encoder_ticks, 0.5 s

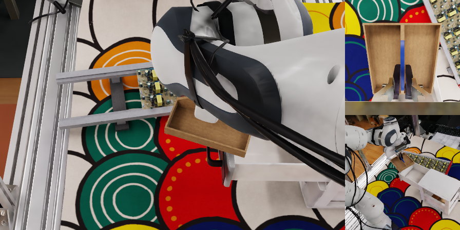R joints 3 -16 11 -143 3 127 -14, 426 104 262, 0 0 -100, 94 -35 0, 6. Camera -7 207 892, 54 -3 -84, -2 -100 2
2081,1866,2168,424,2084,3495,1893,6

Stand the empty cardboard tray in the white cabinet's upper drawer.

2072,1833,2087,391,2064,3494,1659,3
